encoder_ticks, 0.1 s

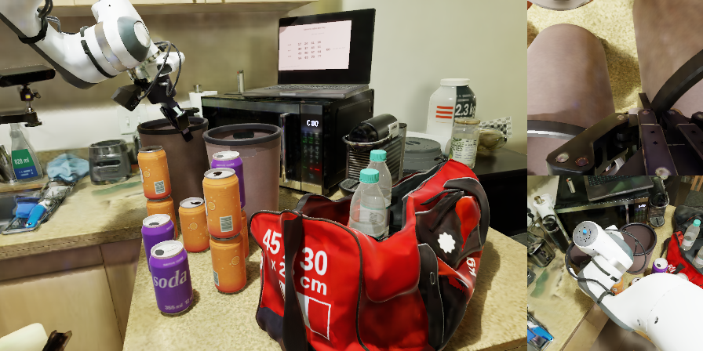R joints 13 2 20 -120 -23 140 59, 552 311 240, 40 -2 -91, 16 99 5, 6. Camera 95 -487 438, 63 70 -33, 73 -68 -5
2193,2067,2279,682,1787,3637,2720,6

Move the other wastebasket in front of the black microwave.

2198,2084,2280,694,1765,3627,2736,39
